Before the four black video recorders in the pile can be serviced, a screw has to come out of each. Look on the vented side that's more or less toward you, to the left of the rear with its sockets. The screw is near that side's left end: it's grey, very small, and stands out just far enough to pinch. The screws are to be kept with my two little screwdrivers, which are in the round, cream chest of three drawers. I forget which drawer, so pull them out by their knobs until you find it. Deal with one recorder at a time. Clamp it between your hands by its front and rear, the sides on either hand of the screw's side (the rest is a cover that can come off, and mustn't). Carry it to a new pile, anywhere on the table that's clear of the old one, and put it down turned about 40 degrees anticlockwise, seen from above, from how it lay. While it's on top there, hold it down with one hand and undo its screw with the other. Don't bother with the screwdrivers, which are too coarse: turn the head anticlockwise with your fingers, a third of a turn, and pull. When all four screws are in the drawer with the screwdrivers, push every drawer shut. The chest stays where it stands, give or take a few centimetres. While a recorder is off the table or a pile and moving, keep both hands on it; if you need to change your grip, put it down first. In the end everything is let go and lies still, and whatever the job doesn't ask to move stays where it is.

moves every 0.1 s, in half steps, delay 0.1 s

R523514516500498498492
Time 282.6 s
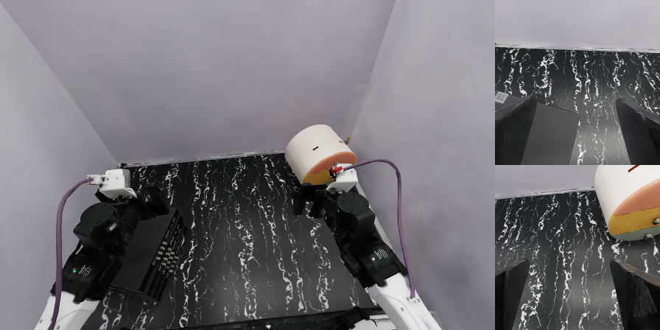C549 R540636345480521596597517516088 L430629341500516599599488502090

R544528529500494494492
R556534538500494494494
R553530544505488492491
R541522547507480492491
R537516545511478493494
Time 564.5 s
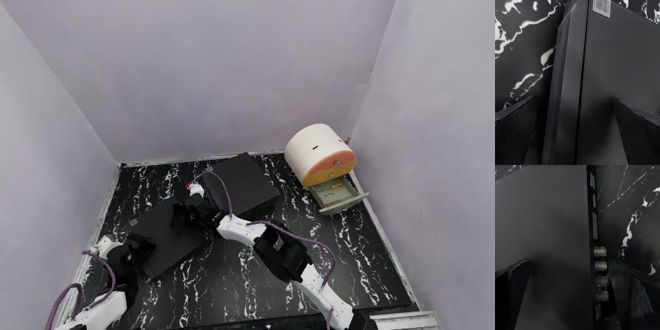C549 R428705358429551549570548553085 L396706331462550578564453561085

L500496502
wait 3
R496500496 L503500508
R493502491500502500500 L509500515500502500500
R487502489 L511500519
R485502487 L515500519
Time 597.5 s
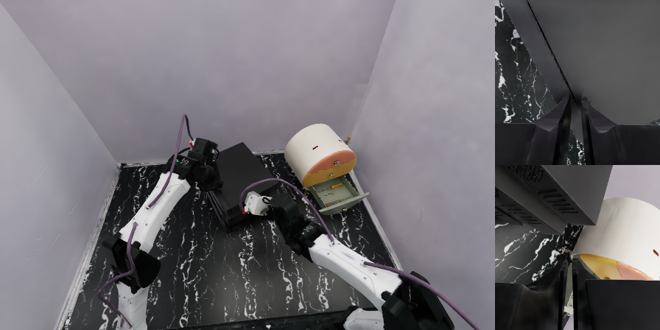C549 R530675361480550584527420554004 L471665373516581556595473513012

R549516515474486492496 L512440537527498488500
R545514515474482492496 L508458527521498491500
R561518522470482492496 L505470520515498493500
R553520520474486492496 L503482514510498497500
R551530518470484492496 L485482491504500500526
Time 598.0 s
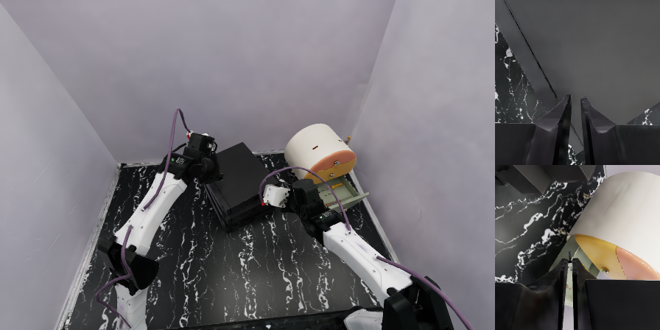C549 R543673365480558579523425561004 L473658377519574564594467510012

R547542515467482490496 L466478470502502504525
R561546520461482489496 L449470448500504506519
R553540516468486492496 L457474457500504506500
R551540514468484494496 L459482453499506508512
R551542512466482494496 L459502449495510512512
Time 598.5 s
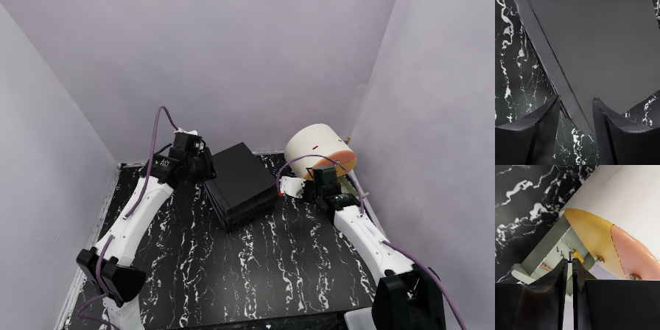C549 R556675369481570569515433573004 L464649370519571568594468507044

R563540520462482493496 L452520437491512517509
R553538516468486496496 L463518453493512514500
R550544507466486496496 L459512449497514516511
R546548503464484498496 L456514445497516520511
R555546512464484498496 L446524434494518524508
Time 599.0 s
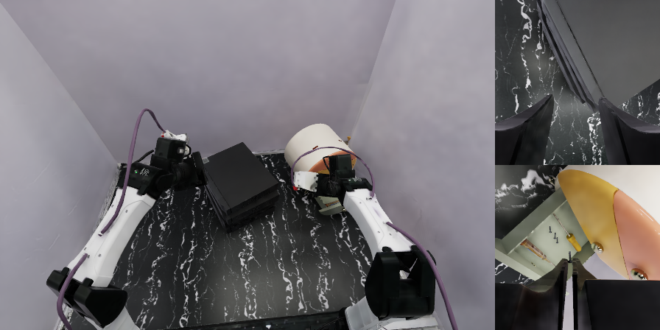C549 R567677374483579559508441581004 L456648361517572568597475502059

R559554514466488498496 L441518430498520526511
R550564507466488500496 L439518430498522526511
R534568504468488502496 L441518430498522526508
R514572505474488504496 L442520434498524526511
R506574504480492505496 L444524434496524528511
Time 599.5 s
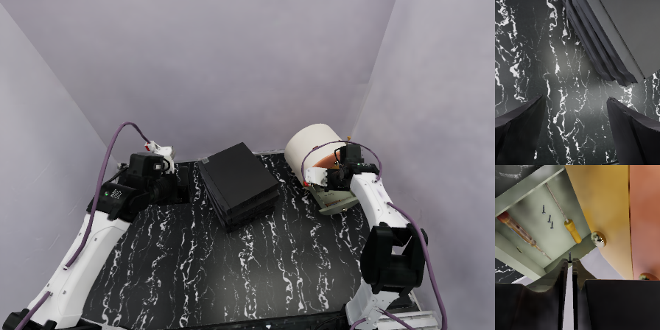C549 R579682379486586549503451587004 L444645347514571569599488493072

R498576502483492507496 L444528434496524528508
R494580506485494507496 L465530456493518522500
R489588509489496507496 L482534473489514515500
R490580505489496509496 L499538492485510509500
R488582501487498509496 L504546498481508507500
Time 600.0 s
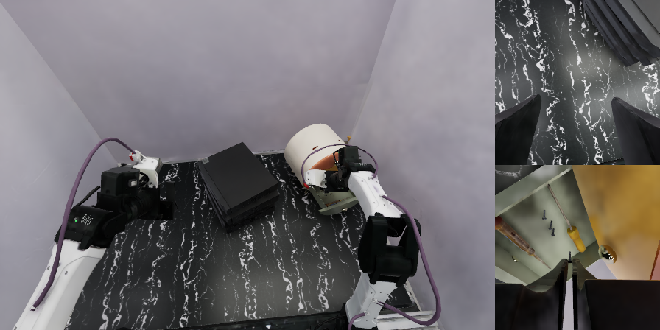C549 R579691381486588546501454589004 L436643339513568572599499484080

R488576501489498507496 L504546498482504505500
R486568499489498507496 L504546498482504505500
R488562493489498507496 L504544498482502503500
R491552491487498507496 L502536494486502503500
R489548489487498507496 L502520494492500501500
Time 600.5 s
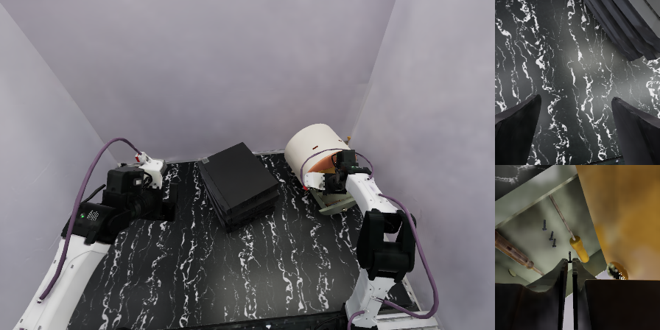C549 R579694383486587547501453588004 L437649339512573567598500482080

R489548487487498509496 L500504494
R489548487487498509514 L500494498
R489544487487498507511 L502494500
R491530487489498507510 L502492500
R494512494496500506500 L502492500
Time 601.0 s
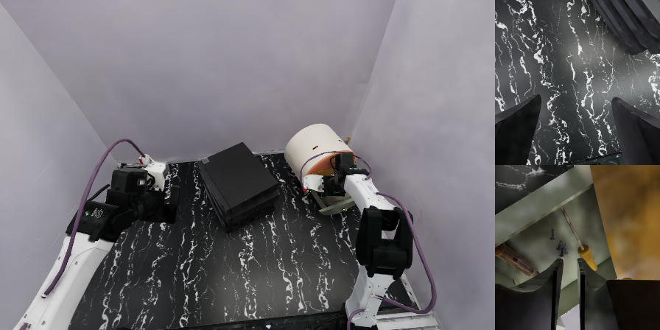C549 R578699382483589542501457590015 L437649338512574566598500482080

R496500494 L500492500
R498498494 L500492500
R501488492 L498494502
R503480492 L500494502
R505474490 L498494502
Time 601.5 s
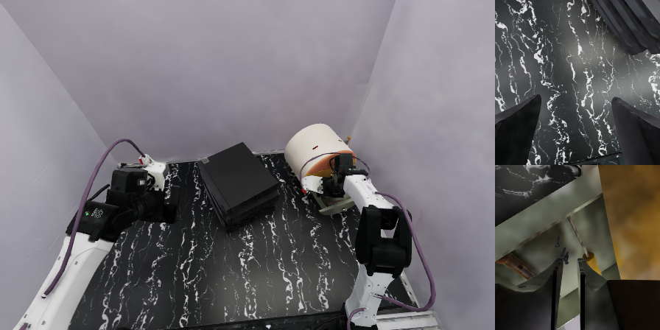C549 R578700381482589541502458591015 L437649338512574566598500482080

R505466492 L500494500
R504460494 L500494502
R504452496 L500494500
R506444500506500498500 L500494502
R506442504508500497500 L500494502
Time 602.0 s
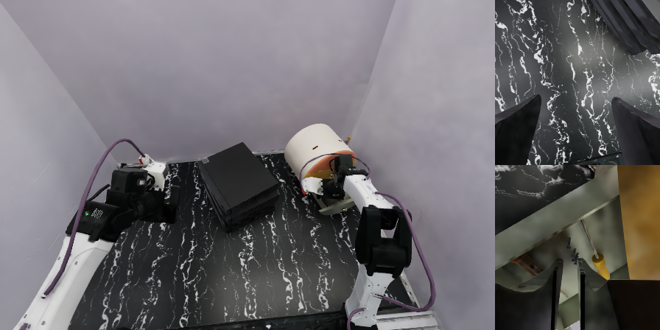C549 R577701378481591537502463593015 L437649338512574566598500482080

R507440509510500497500 L500496502
R507442511512500497500 L500496502
R507446513512500497500 L500496502
R507446513512500497500 L502496502
R507446513512500497500 L502496502
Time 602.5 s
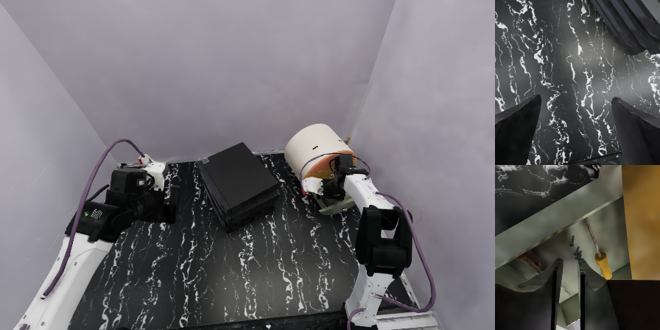C549 R577700377481591536502463593015 L437649338512574566598500482080

R507450513512500497500 L502496502
R507466509508500497500
R506490502
R506508498
R504514498
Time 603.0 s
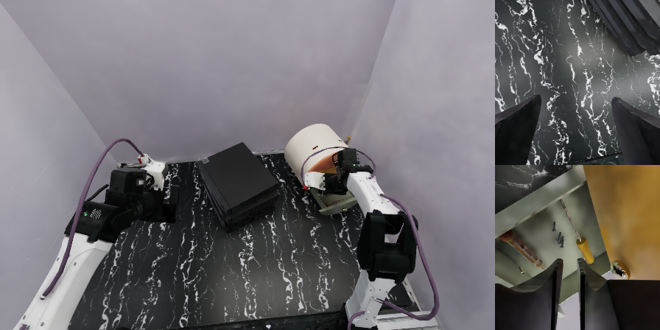C549 R578692379482589542502457590015 L437649338512574566598499483080

R504514498
R502512500
R502512500
R502512500
R502512500
R502512500
R500510500
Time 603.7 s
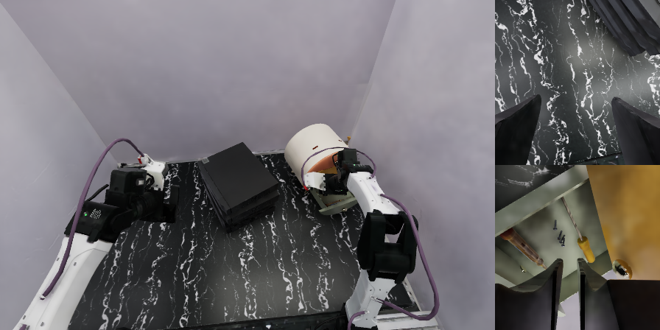C549 R578692379482589542501458591015 L437649338512574566598499483080

R500508500
R500504500
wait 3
R503470488502502504500
R508440474503504508500
R511430463505510516500
